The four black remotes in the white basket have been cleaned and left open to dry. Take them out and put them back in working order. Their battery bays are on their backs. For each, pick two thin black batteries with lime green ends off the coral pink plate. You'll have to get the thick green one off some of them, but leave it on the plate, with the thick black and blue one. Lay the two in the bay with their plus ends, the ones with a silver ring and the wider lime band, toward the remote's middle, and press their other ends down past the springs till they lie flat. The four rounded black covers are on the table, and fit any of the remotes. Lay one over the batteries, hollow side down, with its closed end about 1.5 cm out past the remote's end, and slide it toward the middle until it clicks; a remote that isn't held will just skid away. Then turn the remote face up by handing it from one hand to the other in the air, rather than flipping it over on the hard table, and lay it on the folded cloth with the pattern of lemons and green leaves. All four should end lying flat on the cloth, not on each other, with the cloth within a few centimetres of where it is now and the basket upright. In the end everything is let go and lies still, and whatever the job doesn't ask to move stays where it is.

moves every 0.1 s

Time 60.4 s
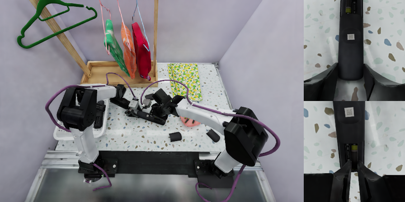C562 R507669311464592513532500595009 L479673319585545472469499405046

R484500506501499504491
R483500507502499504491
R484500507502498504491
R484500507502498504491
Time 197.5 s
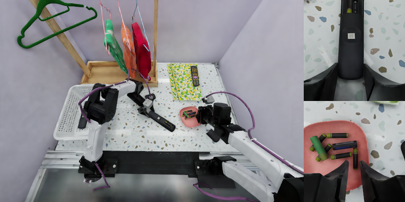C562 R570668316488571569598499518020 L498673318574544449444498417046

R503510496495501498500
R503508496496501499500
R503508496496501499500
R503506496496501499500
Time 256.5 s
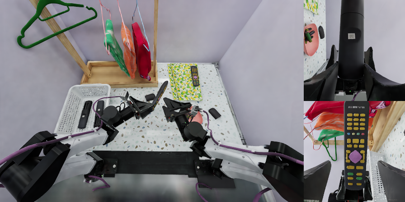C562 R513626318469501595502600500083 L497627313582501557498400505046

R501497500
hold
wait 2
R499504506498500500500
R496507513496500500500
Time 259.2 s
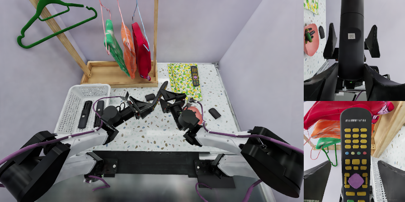C562 R509627330469503595500600497083 L497627313582501557498400505046

hold
hold
hold
hold
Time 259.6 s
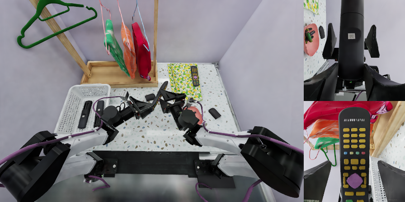C562 R509628330469503595501600497083 L497628313582501557498400505046

hold
hold
R500499500500500500460 L500500500500500500539
R500499500500500500460 L499500500500500500539
R500499500500500500460 L500500500500500500536
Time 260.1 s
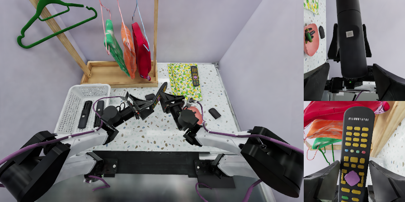C562 R509629330469506595503600495051 L497628313582501557498400505083

R500494500502500501460
R500492500502500502460
R500492500502500502460
R500492500502500502490
R500492500502500502490 L488501492
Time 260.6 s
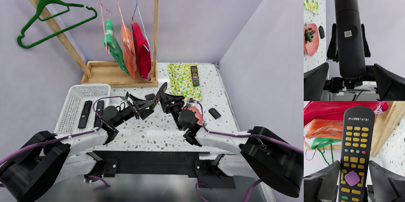C562 R509630330469506595503600495051 L497627313582501557498400505084

R500492500502500502490 L477501483
R500492500502500502490 L465502476499500502500
R500493500 L458505471497500505500
R500494500 L460510473495502507500
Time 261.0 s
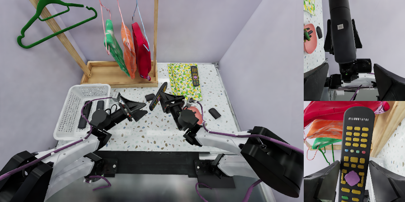C562 R509629330469505595502600495051 L487622308581496559496400499084

R500495500 L461521480491503515500
R500496500 L460533487486505521500
R500498500 L469537491484505521500
L469531493485507522484
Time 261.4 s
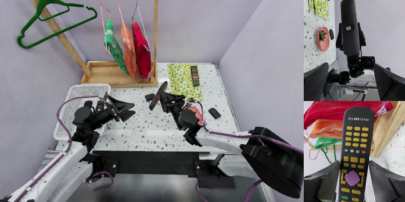C562 R509627330469504595501600497051 L474623308579510561511401501082

L468530491485508523484
L472526490486507519488
R506506509499499494490 L468525490486507519500
R512509518498497489490 L467529487485508520500
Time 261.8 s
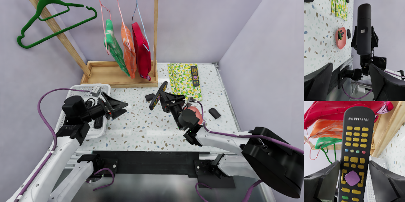C562 R510627331469503595501600497051 L463625311576529558532405505068

R513511519497497488490 L472526487486507517500
R515517523496495482490 L468523487487506518500
R514523523494493478490 L469523484487508519500
R511524520494492478490 L472519486488507516500
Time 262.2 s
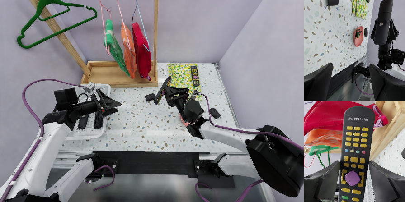C562 R516627340469508595512599496051 L452628313571546554549413509068

R516527523493493476490 L466519488488505518500
R514532523492491475490 L465521486488505520500
R511531519492491477490 L469518487488504517500
R515535523492491476490 L465520488488504519500
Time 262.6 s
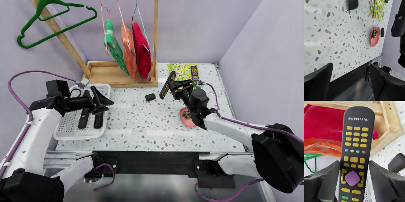C562 R522628349468515593529596495051 L441630315563560550564424510068

R515542523490491473490 L464522487487504520500
R513542519490492476490 L468519488488503518500
R516542521490492475490 L465521489488502519500
R518541522490491474490 L463523489488502520500
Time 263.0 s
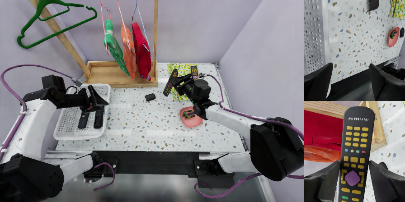C562 R528633358467526591547588492051 L431634316551573546578438511068

R515538519490492477490 L467521489488502517500
R519539522490492476490 L465524490488502519500
R520541521489492475490 L465528489488502520500
R517540517490492477490 L470525489489502518500
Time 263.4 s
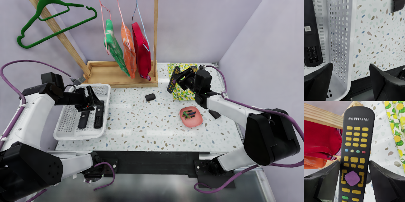C562 R534637367469535588563577491051 L421640317538583541588454512068

R521541519489493476490 L469530490489501519500
R522542519489492475490 L468534493490501521500
R518538517489493478490 L472530494492501519500
R522539519489493477490 L477538493491501520500
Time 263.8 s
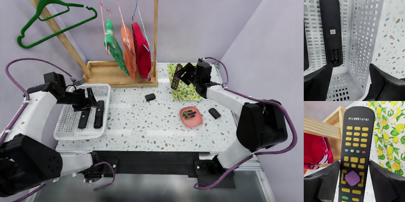C562 R540641376473544586576564491051 L412646319522590538595472513068

R524542518488493476490 L481547489489501521500
R521540515489493478490 L486545488489501518500
R524542517489493477490 L488543488490501517500
R526543517488494475490 L489538490492500517500
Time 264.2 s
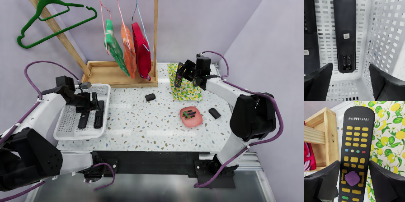C562 R545645385477552582587549493051 L409656319507594534599489511068

R523539516489495478490 L492532489492500515500
R526540517489495476490 L495524488493500510500
R530543517488495474490 L495516488493498506500
R528540514489496477490 L496512486494498503500
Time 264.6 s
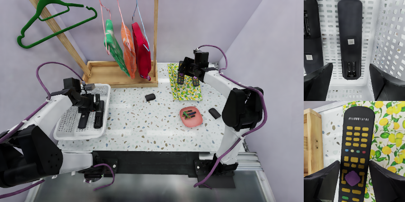C562 R550649394483558580594533496051 L408660320499594534600498509068

R529541513488496478490 L499512485493498502500
R527541506488497479490 L499512483493498501500
R524538508489497480490 L500512483493498501500
R522536505489497482490 L501511484493499500500
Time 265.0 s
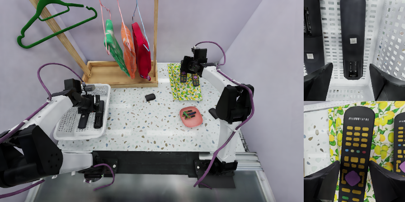C562 R555654401490562578598518499051 L407662318497595532599500510068

R518533499489498485490 L501507489495499500500
R518532497490498487490 L501504492496499499500
R517531495490499488490 L502502494497499499500
R516530497491499489490 L502501495
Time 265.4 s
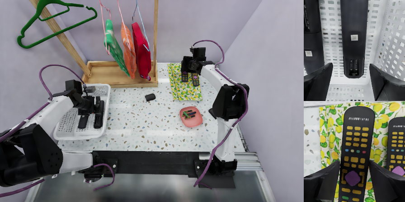C562 R558656403493565576600510501051 L407663317497596529599500511068

R515530497491500489490 L502500497
R515530496491500490490
R514530496491500490490
R513529496491500491490
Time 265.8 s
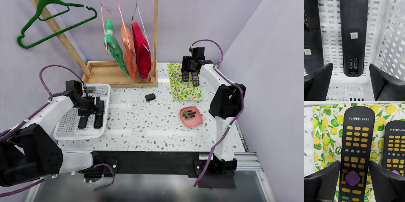C562 R560658405496566575600505501051 L408663316497596528599500511068

R512527494492500492490
R511526492492500493490
R511525490492501494490
R510524490492501495490
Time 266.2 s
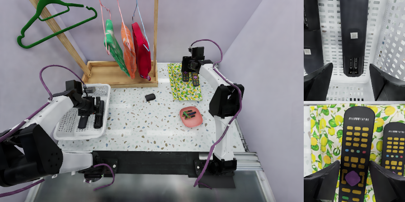C562 R560659406497567574600502502051 L408663316497596528599500511068

R510524490492501495490
R510523491493501495490
R508521492493501496490
R506516494495501497490
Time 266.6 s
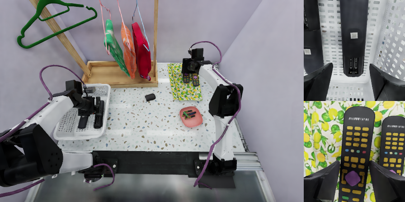C562 R562663404500570571600499501051 L408663316497596528599500511068

R503509496497500499490
hold
R499496501
R499495501
R498495501
R498496501
R499496501
R499496501
R498496501
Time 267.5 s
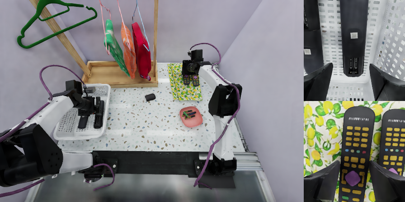C562 R563666403501572569600498501051 L408663316497596528599500511068

R499496501
R499497501
R499497500
R499497499
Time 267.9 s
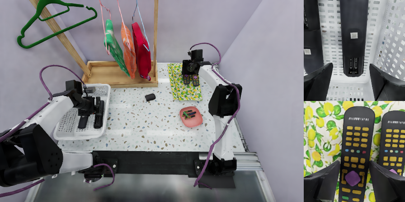C562 R563665403501572570600498501051 L408663316497596528599500511068

R500498499
R500498499
R500497499
R500496500
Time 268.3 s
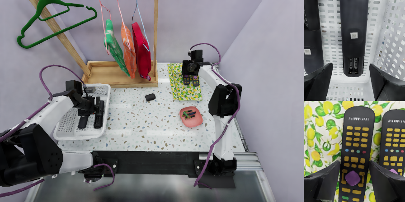C562 R563666403501572569600498501051 L408663316497596528599500511068

R500496500
R500495500
R500495500
R500496500
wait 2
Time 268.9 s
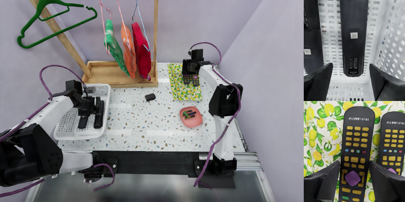C562 R563664403500571570600498501051 L408663316497596528599500511068

R500502500
R500503500
R500502500
R500502500
R500503500
R500502500
R500502500
R500502500
R500502500
R499502500
R499502500
R500502500
R499502500
R500504498501497499490
R500507497503494499490
R501509496504491500490
R501505496506489500490
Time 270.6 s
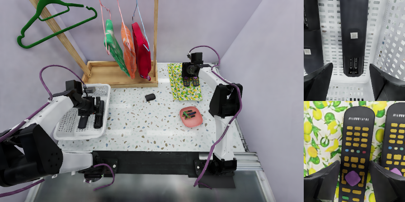C562 R563669401498572569600499505051 L408663316497596528599500511068

R501495502508492500490
R500497502506494499490
R499498503504496499490
R499501502503497499490
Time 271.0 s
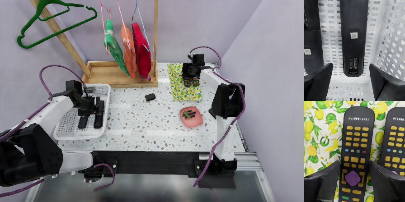C562 R563669402494569572600499509051 L408663316497596528599500511068

R499504501502498499490
R499506501502498499490
R499508501
R499508500
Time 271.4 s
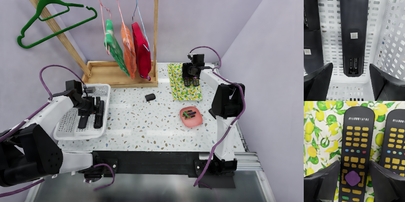C562 R563669402494568573600498509051 L408663316497596528599500511068

R499508500
R499508499
R499508499
R499508499501498499516
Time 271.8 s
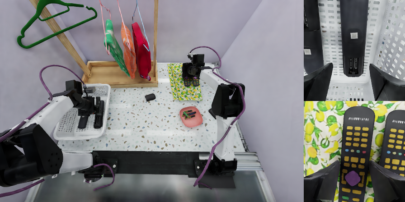C562 R563669403494568573600498510051 L408663316497596528599500511068

R499509499500498499516
R499508498500499500515
R499506497
R500507496
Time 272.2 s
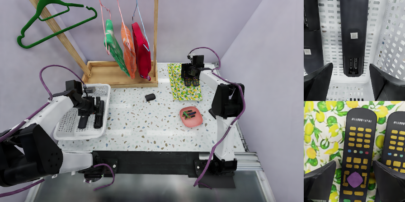C562 R563670403494567574599498511065 L408663316497596528599500511068

R500505497
R500502498
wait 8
L503507500500501501493
L505514500500502502493
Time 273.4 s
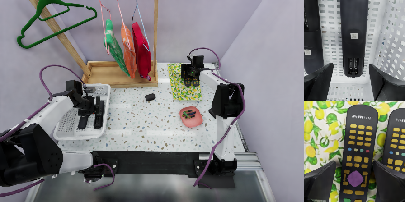C562 R563671402493568573599498511065 L408664316497596528599500511064

L505519500500502501495
L504521499
L500519501
L500519502
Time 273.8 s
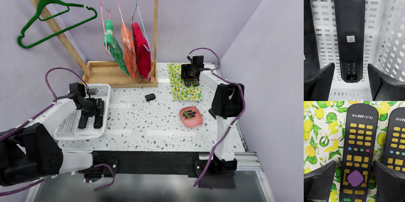C562 R563671402493568573599498511065 L409667316497595530600501509062

L500517501
L500517499
L500517498
L501516497497500500500
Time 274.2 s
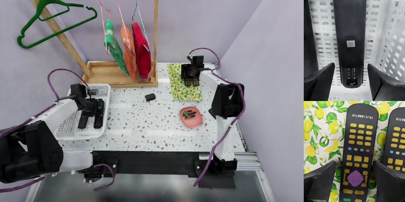C562 R563671402493568573599498511065 L409670317496595531600501509062

L501517498497500500500
L500517499497500500500
L500515499497500500500
L501513497496500500500
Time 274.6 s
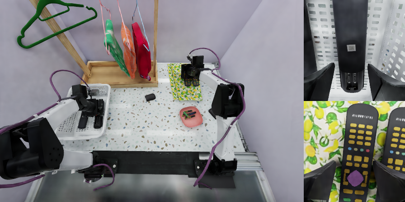C562 R563671402493568573599498511065 L408672318496595531600501509062

L501511496496500500500
L502510496496500499500
L502510496497500499500
L502509496497500499500
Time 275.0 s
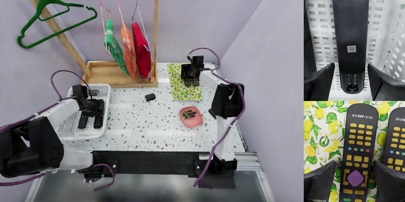C562 R563671402493568573599498511065 L408673318496595530600501509062

L502508496
L502505497
L501503498
hold
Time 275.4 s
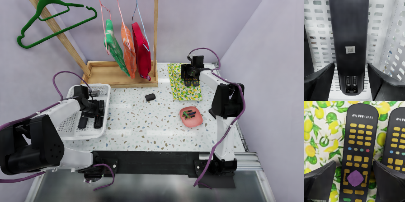C562 R563671402493568573599498511065 L409674317496596528600501509062

hold
hold
L500500500500500500460
L500500500500500500460
L500500500500500500460
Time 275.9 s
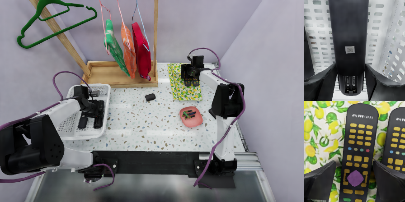C562 R563671402493568573599498511065 L409675317496596528600501509050

L500500500500500500460
L500500500500500500460
hold
R500487501 L500485500
R500474501 L500471500
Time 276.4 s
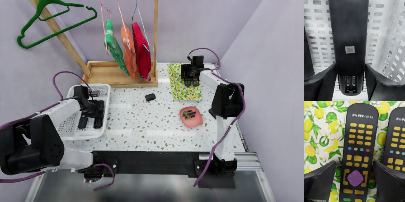C562 R563671402493569572599498511065 L409674316497596528600501509050

R500467496499503501500 L501456499500497500490
R500460494500506502500 L501443502501494500490
R500458489500509503500 L501435504503492501490
R500460492501508503500 L501447501503493501490
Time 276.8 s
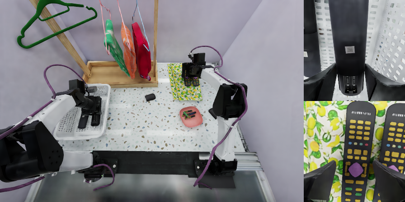C562 R563666399494571571600500508065 L409662318496596527599501514050

R500468487500511504500 L506451495501493501490
R500479481498514504500 L509452490499492500490
R500487474496516505500 L512445491500491500490
R501492476496514504500 L508450495502492501490
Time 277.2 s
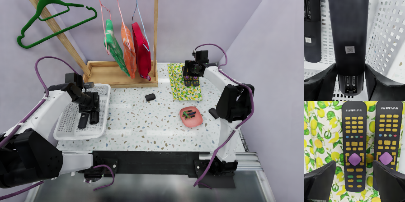C562 R565660395499572570600505497065 L412652317494596526598501520050

R499492476496514504460 L514453490502491501490
R497492476496515504460 L520457485501490501490
R496493471495516505465 L527454483501489501490
R494492476497513503491 L520460487502491501490
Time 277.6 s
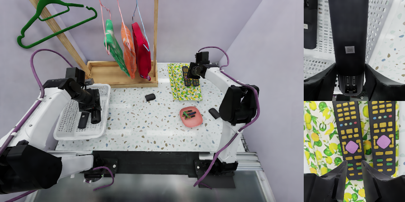C562 R566660389504575566598509484022 L419642314492597525597501526050

R494492476497513504494 L523468484503490501490
R495492475497514504500 L527477481502489501490
R496494471495516504500 L535481478501488501490
R497495475496513503500 L528483482502490501490
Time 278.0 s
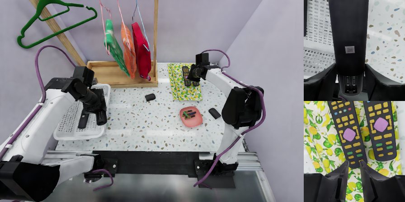C562 R565660382508578563595513472019 L429638310491596525595501531050

R496494476496514503500 L527489482502488501490
R497496473496515503500 L528493483502486501490
R497497469495516504500 L534496481502486502490
R497497473496513502500 L527497483501488501490
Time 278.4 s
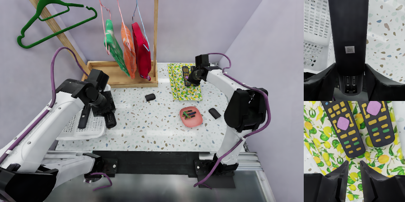C562 R565659376512580558590516460019 L441637306489596525593501537050

R497496474496514503500 L524498485501487501490
R498497473496515503500 L525499489501486502490
R498499468494516503500 L532500489501486503490
R498498473495513502500 L527501491500489502490
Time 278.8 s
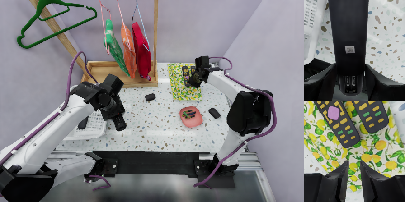C562 R565659370515583554584519448019 L452639302488596524590500544050

R498498473495513502500 L526500496501487502490
R499499471495514502500 L528497501502486502490
R499501466494516503500 L535495503503486502490
R499500471495513502500 L530494503503489502490
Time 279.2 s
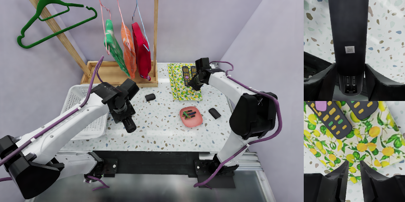C562 R565659363516586548576520438019 L463642301485596522586502552050

R499499472495514502500 L528494505503488502490
R499500471495514502500 L528494507503487502490
R499501467493516502500 L534494509503486502490
R499501471494513501500 L527495506502489502490
